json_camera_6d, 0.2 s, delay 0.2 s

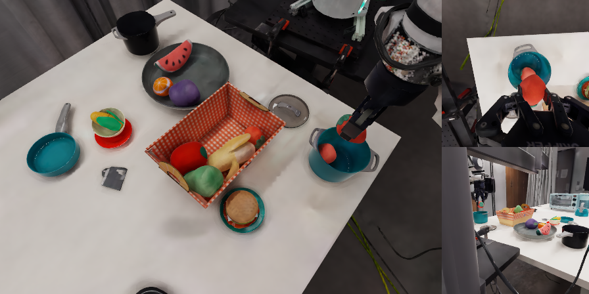R 261 -38 470, 2 46 89, -70 64 -31, 43. Camera 550, 0 -45 -89
{"arm": {"position": [0.261, -0.038, 0.470], "rotation": [0.710, 0.621, -0.332, -0.704, 0.638, -0.312], "gripper": 0.043}}

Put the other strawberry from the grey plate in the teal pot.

{"arm": {"position": [0.281, 0.015, 0.502], "rotation": [0.741, 0.603, -0.296, -0.671, 0.663, -0.332], "gripper": 0.003}}
